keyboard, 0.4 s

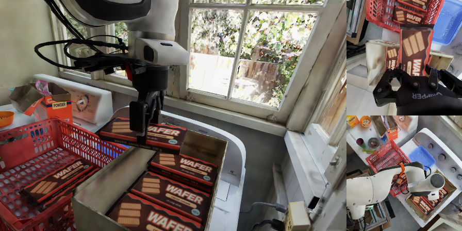R -38 203 356, 1 100 1, 23 -1 97, 75. Camera 482, 4 38 92, 99 -11 0

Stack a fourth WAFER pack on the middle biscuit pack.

> d38 f3 s16 e6 x39
